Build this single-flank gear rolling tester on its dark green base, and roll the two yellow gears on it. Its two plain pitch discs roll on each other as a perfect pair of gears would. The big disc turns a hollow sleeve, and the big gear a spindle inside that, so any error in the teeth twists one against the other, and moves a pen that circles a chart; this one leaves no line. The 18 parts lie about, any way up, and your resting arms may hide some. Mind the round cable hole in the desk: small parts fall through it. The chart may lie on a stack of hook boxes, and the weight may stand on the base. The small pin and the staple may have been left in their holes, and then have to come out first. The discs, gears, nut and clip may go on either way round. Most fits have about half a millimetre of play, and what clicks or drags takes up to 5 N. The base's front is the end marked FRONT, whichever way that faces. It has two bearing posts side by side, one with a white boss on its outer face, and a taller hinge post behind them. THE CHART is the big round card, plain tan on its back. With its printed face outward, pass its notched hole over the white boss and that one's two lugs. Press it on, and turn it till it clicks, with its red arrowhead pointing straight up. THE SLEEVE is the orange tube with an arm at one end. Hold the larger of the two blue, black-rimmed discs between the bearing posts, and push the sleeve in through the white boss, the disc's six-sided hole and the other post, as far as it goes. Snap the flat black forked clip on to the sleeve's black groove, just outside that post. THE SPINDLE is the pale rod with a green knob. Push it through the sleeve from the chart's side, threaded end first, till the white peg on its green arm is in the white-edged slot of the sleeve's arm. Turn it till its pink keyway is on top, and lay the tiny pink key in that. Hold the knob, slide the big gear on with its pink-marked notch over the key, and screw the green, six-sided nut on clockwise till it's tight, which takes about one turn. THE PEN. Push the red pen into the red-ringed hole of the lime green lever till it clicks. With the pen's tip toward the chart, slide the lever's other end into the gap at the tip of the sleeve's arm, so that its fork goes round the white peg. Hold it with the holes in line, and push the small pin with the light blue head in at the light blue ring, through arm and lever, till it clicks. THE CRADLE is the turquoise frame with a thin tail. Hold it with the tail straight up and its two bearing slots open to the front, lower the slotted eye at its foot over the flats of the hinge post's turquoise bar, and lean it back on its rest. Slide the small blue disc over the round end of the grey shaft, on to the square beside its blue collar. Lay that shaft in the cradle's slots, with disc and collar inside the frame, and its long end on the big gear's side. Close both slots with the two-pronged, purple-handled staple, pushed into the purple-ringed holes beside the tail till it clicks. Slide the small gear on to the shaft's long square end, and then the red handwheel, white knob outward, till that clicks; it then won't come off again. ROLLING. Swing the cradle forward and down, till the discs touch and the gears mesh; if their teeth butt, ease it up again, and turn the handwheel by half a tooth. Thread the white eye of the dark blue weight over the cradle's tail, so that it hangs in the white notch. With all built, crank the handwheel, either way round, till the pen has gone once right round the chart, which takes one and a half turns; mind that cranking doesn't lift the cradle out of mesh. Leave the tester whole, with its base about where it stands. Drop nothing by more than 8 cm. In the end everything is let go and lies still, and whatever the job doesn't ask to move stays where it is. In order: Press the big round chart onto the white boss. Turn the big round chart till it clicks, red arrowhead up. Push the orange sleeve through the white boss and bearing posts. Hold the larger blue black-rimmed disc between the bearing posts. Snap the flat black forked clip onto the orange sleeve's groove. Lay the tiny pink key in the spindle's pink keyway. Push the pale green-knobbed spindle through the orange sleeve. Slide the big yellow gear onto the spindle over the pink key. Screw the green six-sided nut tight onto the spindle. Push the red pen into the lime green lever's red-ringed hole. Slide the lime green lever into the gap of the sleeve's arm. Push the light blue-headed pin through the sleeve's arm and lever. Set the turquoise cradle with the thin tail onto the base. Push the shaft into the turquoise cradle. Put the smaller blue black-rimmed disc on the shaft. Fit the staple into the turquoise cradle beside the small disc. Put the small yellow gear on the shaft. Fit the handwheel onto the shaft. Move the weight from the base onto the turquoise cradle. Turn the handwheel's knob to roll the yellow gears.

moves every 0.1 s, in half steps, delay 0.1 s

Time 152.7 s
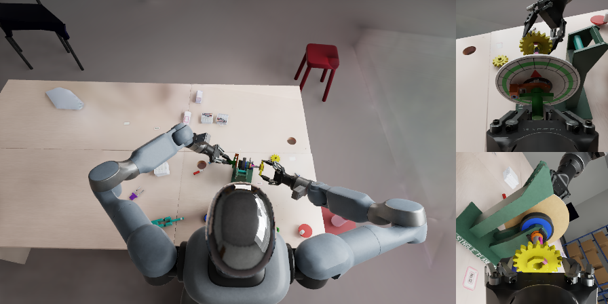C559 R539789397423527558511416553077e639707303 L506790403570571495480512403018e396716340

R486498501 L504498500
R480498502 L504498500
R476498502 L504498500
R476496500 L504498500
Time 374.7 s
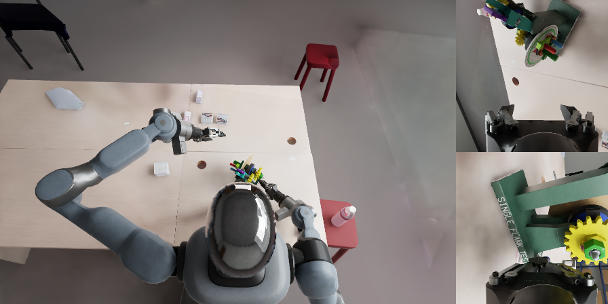C559 R539811390445534576495407537001e587774243 L492740406562571534422561515075e378688320

R481504508
R487502505
R491504505
R489500505
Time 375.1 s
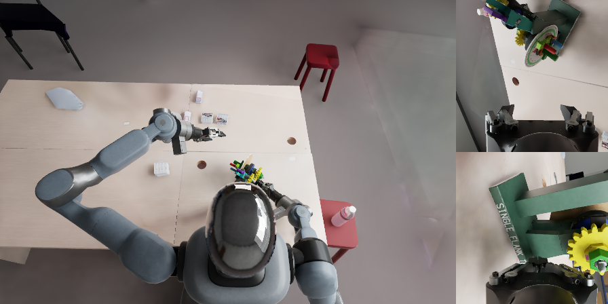C559 R536812391445534576495407537001e586774245 L492740406562571534422561515075e378688320

R492498503
R492494503
R490492503
R487490505
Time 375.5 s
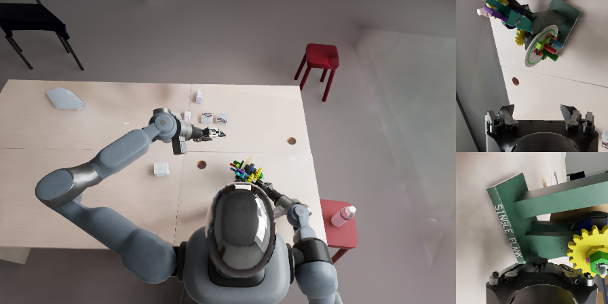C559 R535812392445534576494408538001e585775246 L492740406562571534422561515075e378688320

R487490505
R484486504
R482484504
R482484504
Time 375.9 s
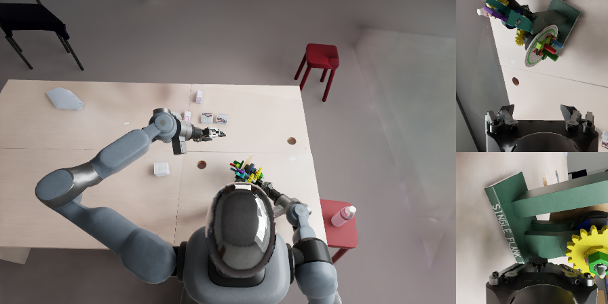C559 R535812393446536576494408539001e585775246 L492740406562571534422561515075e378688320

R484486504
R484486504
R484486504
R484486504
R484486503
R484486503
R484486504
R484486504
R484486503
R484486503
R484486504
R484486504
R484486503 L486512477506502503500
R484486503 L472524453511504507500
R484486504 L470532437511506509500
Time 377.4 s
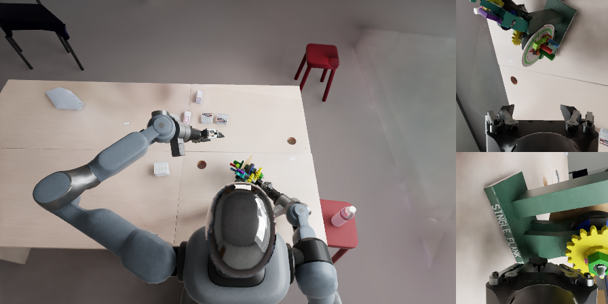C559 R535812393446536576494408539000e585775246 L491741405561571536421560516075e377689318

R484486504 L488520455505504507500
R484486503 L492522455507504507500
R484486503 L487528447513506509500
R484486504 L482538432513508511500
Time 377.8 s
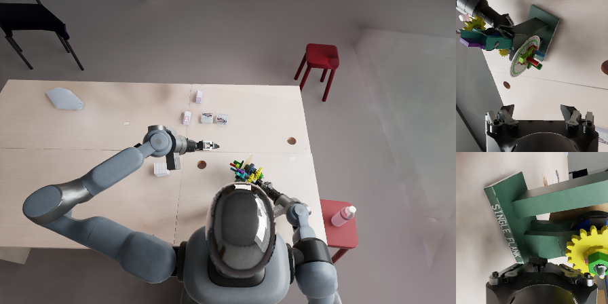C559 R535812393446536576494408539000e585775246 L484747395557571541418552523075e372692308

R484486504 L494524453507506507500
R484486503 L512528459509506507500
R484486503 L518538455517508514500
R484486504 L524546440515510513500
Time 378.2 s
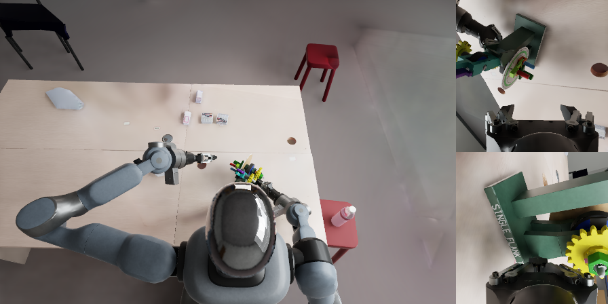C559 R535812393446536576494408539000e585775246 L483753387553571546415543531075e369694301

R484486504 L537544447515508513500
R484486503 L546546456517508514500
R484486503 L556546455517512514500e519524556
R484486504 L556546459515510513500e528532569
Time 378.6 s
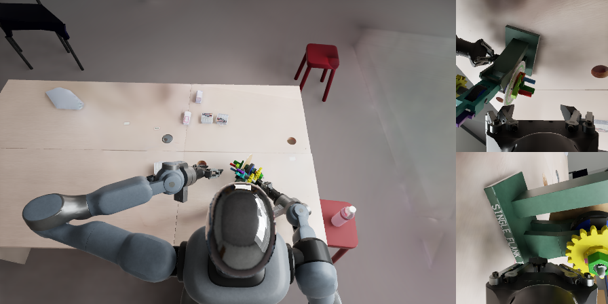C559 R535812393446536576494408539000e585775246 L489762379547570553413529540075e371696306

R484486504 L562542464515508511500
R484486503 L561542466515508511500
R484486503 L539530473507506509500
R484486504 L538528477507506509500
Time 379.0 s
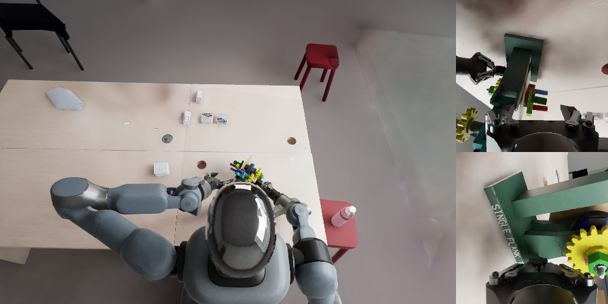C559 R535812393446536576494408539000e585775246 L499769374544567560413516546075e378702321

R484486504 L548532482515506511500
R484486503 L561546472513510513500
R484486503 L536530483507506507500e546542544
R484486504 L530526501506502505500e537538530
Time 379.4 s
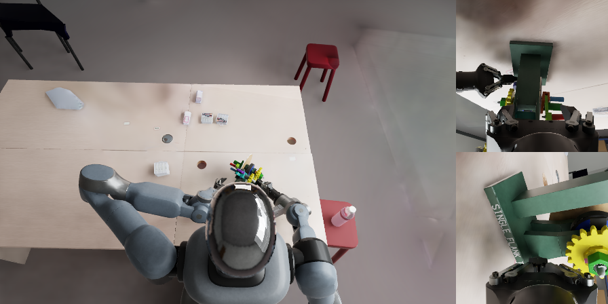C559 R535812393446536576494408539000e585775246 L510776369542565563414504552075e391709337

R484486504 L533528513506500505500
R484486503 L533524511504502504500
R484486503 L516520518
R484486504 L514514521
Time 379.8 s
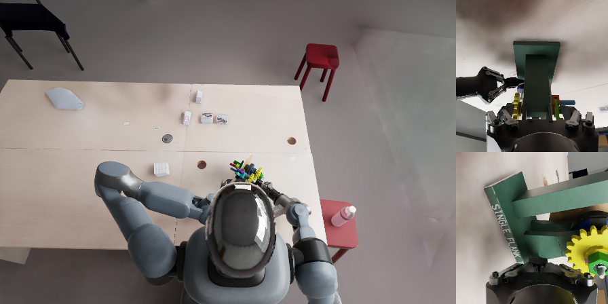C559 R535812393446536576494408539000e585775246 L515781371540564565415500552075e399714342

R484486504 L512512521
R484486503 L507506513
R484486503 L507506511
R484486504 L507506511
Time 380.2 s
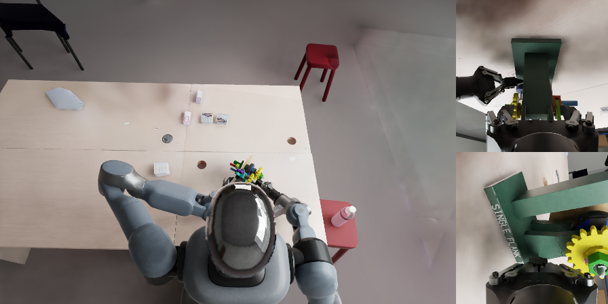C559 R535812393446536576494408539000e585775246 L517783374540564565415500552075e401715344

R484486504 L507506511
R484486503 L507504511
R484486503 L509504509
R484486504 L507504511
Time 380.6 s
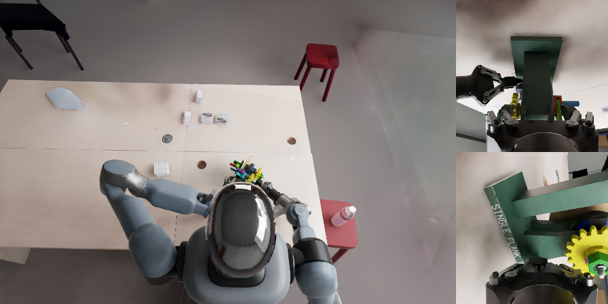C559 R535812393446536576494408539000e585775246 L518784376540564565415500552075e402716344

R484486504 L507504509
R484486503 L504502504500500500460
R484486503 L502500500500500500460
R484486504 L502500500500500500460
